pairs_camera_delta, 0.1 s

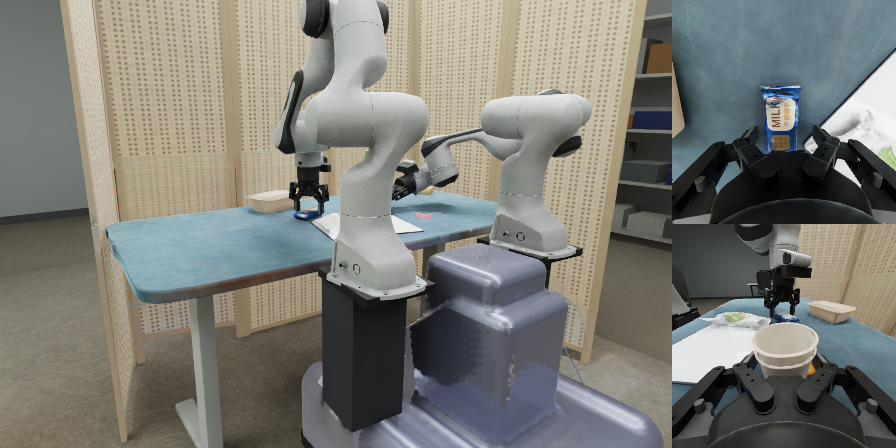R 147 -94 1634, -87 38 -32, -43 -23 87, 85. L -92 -43 1524, 1 97 23, 87 10 -48, 85. Camera 364, 0 -97 -25

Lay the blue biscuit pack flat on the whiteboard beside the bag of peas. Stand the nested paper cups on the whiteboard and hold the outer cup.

R: position x=+0 y=+6 z=+1 rotation rx=+0.1 ry=+0.6 rz=-0.8 | L: position x=-2 y=+6 z=+9 rotation rx=+1.3 ry=+1.1 rz=+1.1
